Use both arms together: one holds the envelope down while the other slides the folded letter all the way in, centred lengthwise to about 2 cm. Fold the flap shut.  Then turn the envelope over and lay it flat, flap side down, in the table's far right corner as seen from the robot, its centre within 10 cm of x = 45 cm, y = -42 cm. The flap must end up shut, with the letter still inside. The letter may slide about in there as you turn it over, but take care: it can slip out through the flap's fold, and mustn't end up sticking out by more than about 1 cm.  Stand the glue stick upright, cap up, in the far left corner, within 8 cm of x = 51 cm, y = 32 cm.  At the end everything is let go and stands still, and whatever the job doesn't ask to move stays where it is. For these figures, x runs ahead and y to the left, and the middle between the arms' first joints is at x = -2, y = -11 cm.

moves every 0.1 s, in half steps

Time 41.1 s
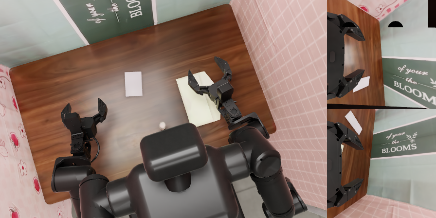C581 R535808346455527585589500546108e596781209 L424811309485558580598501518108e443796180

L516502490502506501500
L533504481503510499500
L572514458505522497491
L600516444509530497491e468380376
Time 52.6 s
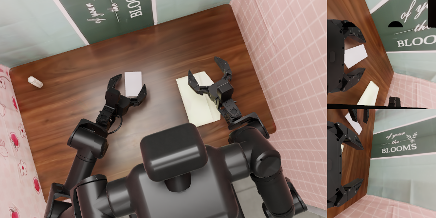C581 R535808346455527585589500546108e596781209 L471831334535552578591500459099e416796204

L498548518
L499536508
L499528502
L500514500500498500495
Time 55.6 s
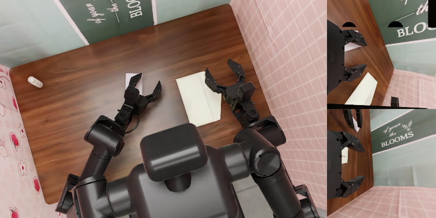C581 R551808343458531585591514539092e603771205 L487830333534553577591500459075e425801209

R500500500500500500500 L500500500500500500507
R505498497498500506500 L501496509503496503500
R515502499 L539482498504504495507
L502484507
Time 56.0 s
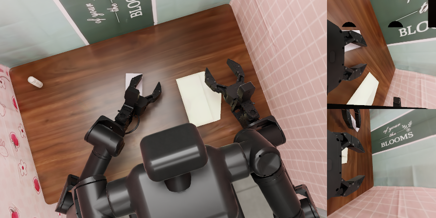C581 R550808343458531585591514539090e603772205 L487832333534555576591500459072e425801209

L500484506504500499507
L500484506
L500484506503500499507
L500488506
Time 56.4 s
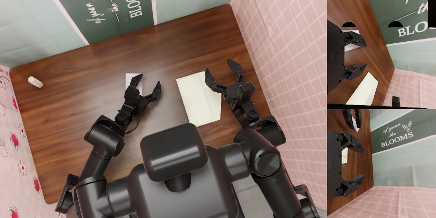C581 R550808343458531585591514539090e603772205 L487831333535554577591500459069e424801209

L501494504503498499507
L502496501
L503500499500500500507
hold
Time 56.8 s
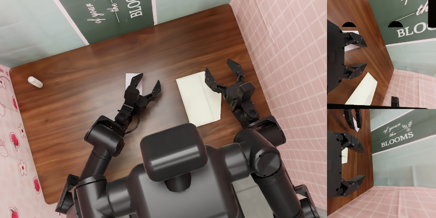C581 R551808343458531585591514539090e603772205 L487830333534553577591501459066e425801209

L500498500500500500507
hold
L500500500500500500507
hold
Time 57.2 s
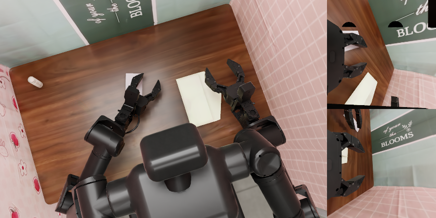C581 R551808343458531585591514539090e603772205 L487830333534553577591501459063e425801209

L500500500500500500507
hold
L500500500500500500507
hold
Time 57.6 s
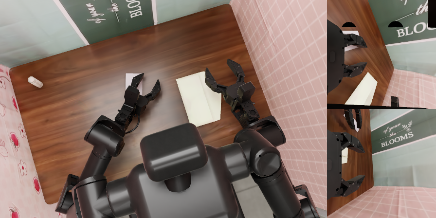C581 R551808343458531585591514539090e603772205 L487830333534553577591501459061e425801209

L500500500500500500507
hold
hold
hold
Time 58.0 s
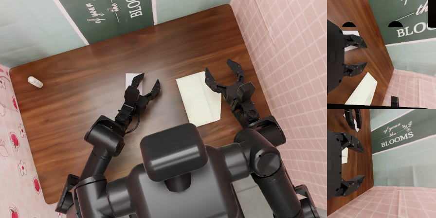C581 R551808343458531585591514539090e603772205 L487830333534553577591501459058e425801209

hold
L491500501500498500517
L481500500500494500517
L458500499500486500520
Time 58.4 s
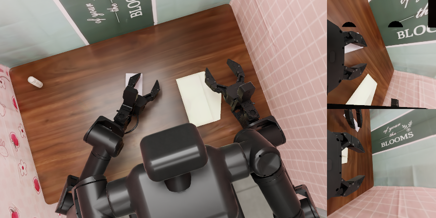C581 R551808343458531585591514539090e603772205 L484830334531553579593501462073e425801208

L444500499500482500512
L435502500500480500513
L433502500501478498509
L456514499501486498506
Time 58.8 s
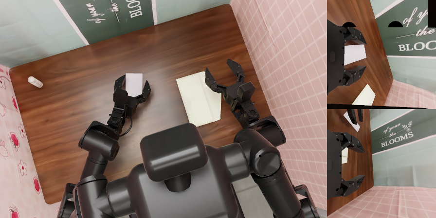C581 R551808343458531585591514539090e603772205 L473831334521553582597501475086e426800202

L482526496
L495532496
L499530497
L501518498499500502495
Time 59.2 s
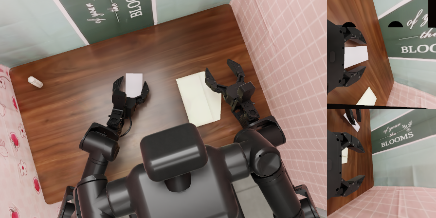C581 R551808343458531585591514539090e603772205 L471835334520552583597500477089e426800201

L499508497499500502495
L499502497500500500494
L498502499500500500494
L498502499500500500494
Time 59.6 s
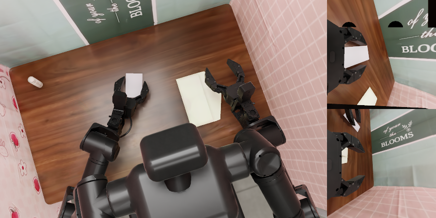C581 R551808343458531585591514539090e603772205 L471836334520553583597500477081e426800200

L498502499500500500494
L498502499500500500494
L500502500500500500494
L500502500500500500494
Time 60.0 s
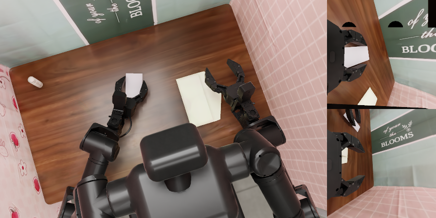C581 R551808343458531585591514539090e603772205 L470836334519553583597500477074e426800200

L500500500500500500494
L501500498500500500494
L501500498500500500494
L500500500500500500494
